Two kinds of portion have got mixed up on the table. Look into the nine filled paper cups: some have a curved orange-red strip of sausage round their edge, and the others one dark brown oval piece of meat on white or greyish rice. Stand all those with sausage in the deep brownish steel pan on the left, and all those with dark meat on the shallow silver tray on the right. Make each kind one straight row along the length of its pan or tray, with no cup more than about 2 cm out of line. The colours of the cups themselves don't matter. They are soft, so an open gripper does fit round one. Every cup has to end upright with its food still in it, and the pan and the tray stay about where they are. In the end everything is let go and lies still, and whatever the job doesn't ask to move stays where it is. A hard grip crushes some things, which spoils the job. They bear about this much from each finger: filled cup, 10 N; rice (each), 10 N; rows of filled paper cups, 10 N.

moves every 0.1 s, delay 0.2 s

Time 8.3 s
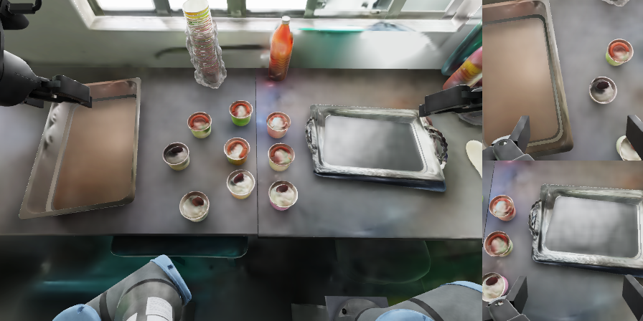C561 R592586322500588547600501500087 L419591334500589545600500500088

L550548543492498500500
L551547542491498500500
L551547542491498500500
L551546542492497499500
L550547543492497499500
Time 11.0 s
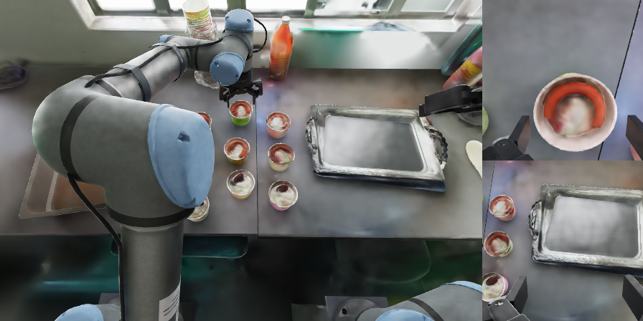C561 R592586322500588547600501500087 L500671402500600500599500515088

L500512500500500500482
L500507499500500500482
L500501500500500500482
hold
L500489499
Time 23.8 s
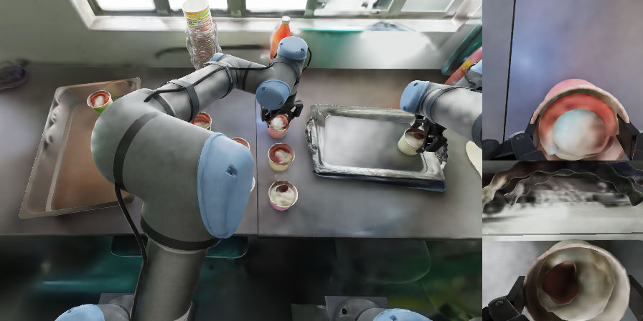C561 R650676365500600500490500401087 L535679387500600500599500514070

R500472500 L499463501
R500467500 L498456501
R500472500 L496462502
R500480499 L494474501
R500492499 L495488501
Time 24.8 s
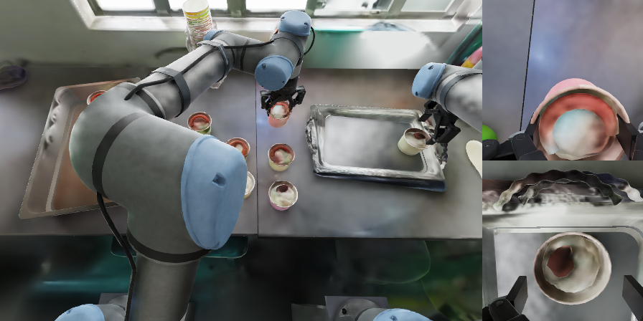C561 R650664365500600500490500401087 L533663387500600499599500514069

hold
hold
R495499499 L494494500
R490498498 L489488500
R468498492 L465485501
R449498488 L446486502
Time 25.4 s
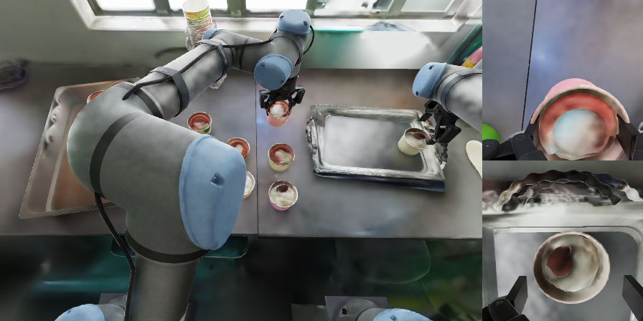C561 R649663365500600500490500401087 L532662387500600499599500515069

R430499483 L424490503
R426499483 L419492503
R422500481 L414496503
R423499482 L415498503
R422500481 L415500503
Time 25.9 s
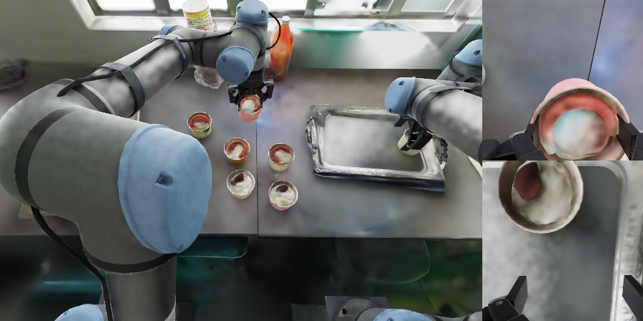C561 R624663359500600500490500401087 L504657388500600499599500515069

R423500481 L415500503
R422500481 L415499503
R422500481 L415499504
R422500481 L415500503
R422500480 L414500503
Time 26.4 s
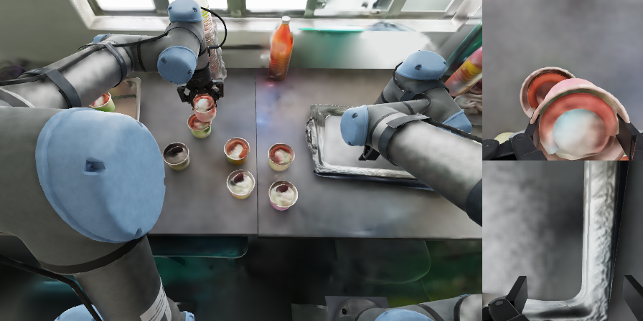C561 R589663350500600500490500401087 L466657390500600499599500515069

R423500481 L414500503
R423500481 L414500503
R423501481 L415500503
R423500480 L415500503
R422501480 L415500504
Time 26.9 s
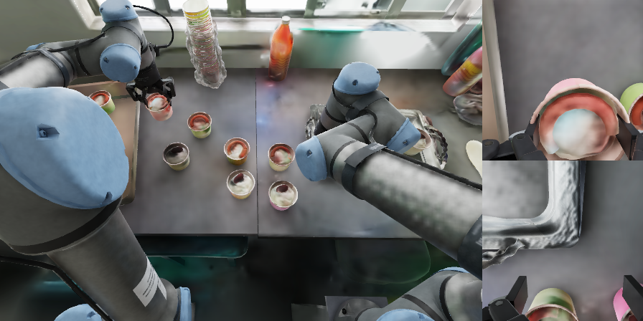C561 R555663342500600500490500401087 L428657391500600499599500515069

R422500480 L414502503
R422503481 L415507503500499501500
R423504481 L415513503
R432508483 L425523503
R440509485 L434529502
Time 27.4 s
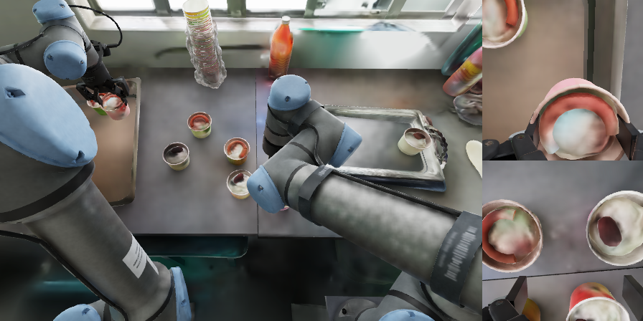C561 R520663333500600500490500401087 L390657393500600500599500515069

R462509491 L459526501
R477507495 L475519501
R493504499 L493509501
R496502499 L496505501
hold
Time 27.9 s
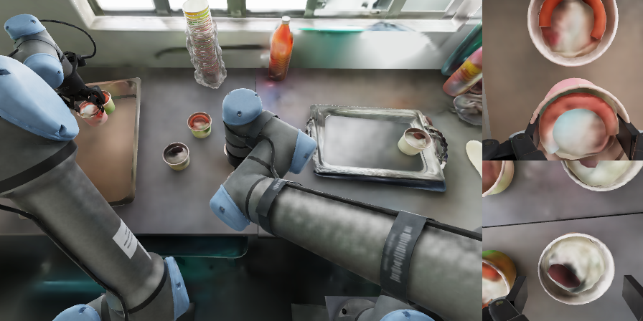C561 R500666328500600500490500401087 L368667393499600500599501515069

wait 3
R500507499 L500507501
R501513497 L500513501
R501525497 L500523500
R501532498 L500529499
R501530499 L501527499
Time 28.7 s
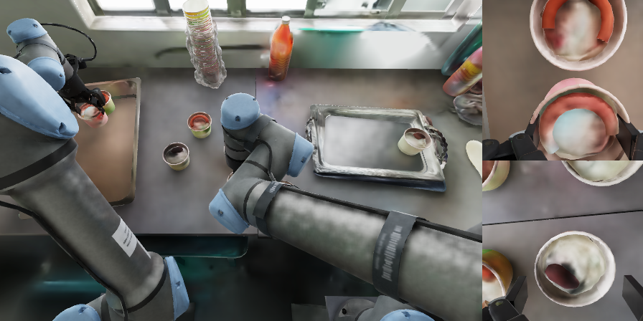C561 R500669328500600500490500401087 L367670394499600500599501515069

R501522499 L500521500
R501511500500501500482 L500511500500500499519
R500506500500501500482 L500506500500500499519
R501501500500500500483 L501501499500500499518
R501499499 L501500499500500500505
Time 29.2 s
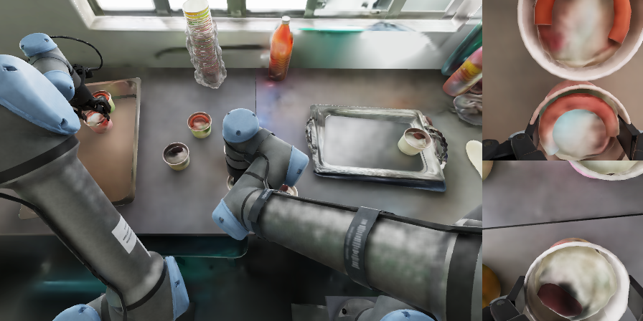C561 R500679327500600500489500401078 L367679394500600500599500515076

R501488499 L501491499
R501478499 L500483499
R501463500 L500471500
R502458501 L500467500
R503464502 L500471501
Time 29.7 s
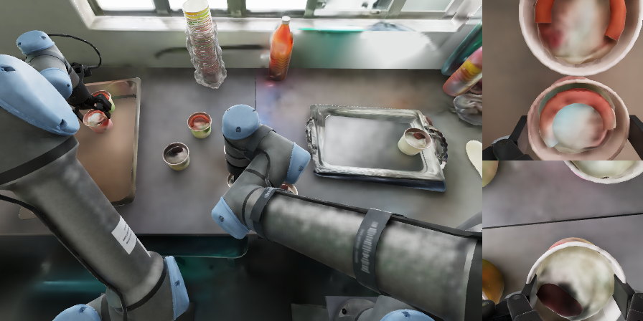C561 R500674327500600500489500401069 L367676394500600500599500515088

R505476502 L500480501
R505490501 L500491501
R503494501 L500495500
hold
hold
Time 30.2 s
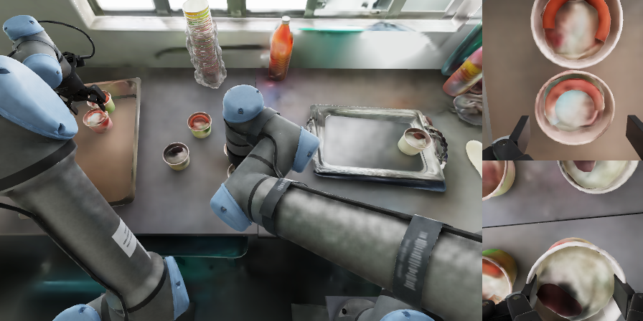C561 R501663328500600500490500401069 L367667394500600500599500515088

hold
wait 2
R505494501 L504497500
R510488503 L508494500
R532485510 L525492499
R551486517 L539493498
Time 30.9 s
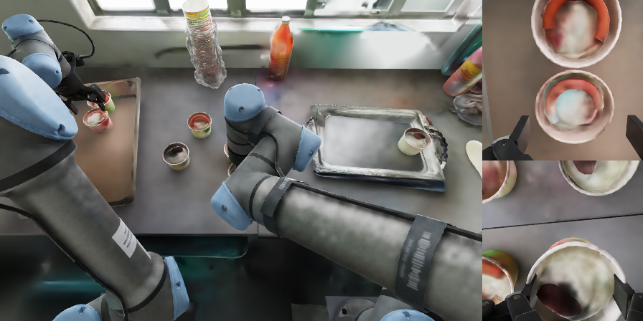C561 R502661328500600500489500401069 L368666394500600500599500515088

R571490523 L554495497
R576493524 L558496497
R580498524 L561498497
R580500524 L561499497
R580501525 L561500497
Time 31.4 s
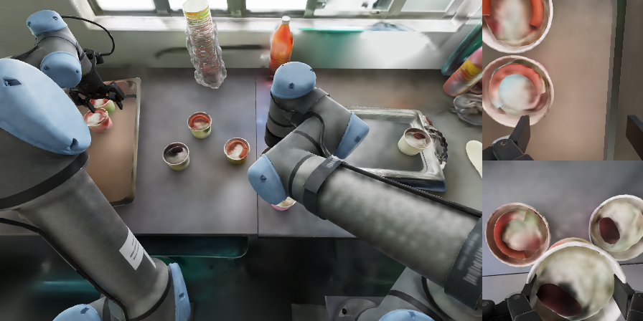C561 R528656336500600501489501401069 L387663392500600500599500515088

R580501525 L561500497
R579501526 L561500497
R579501525 L561500498
R579500526 L561500497
R579501525 L561500497
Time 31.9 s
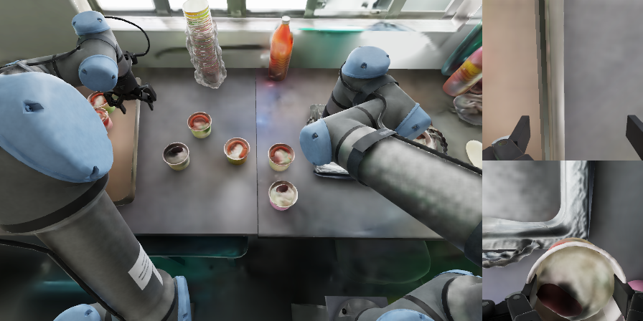C561 R564656347500600500489500401069 L415663391500600500599500515088

R579501526 L561500497
R579501525 L561500497
R579506525 L561502497
R579511524 L560504497
R570519522 L553508498
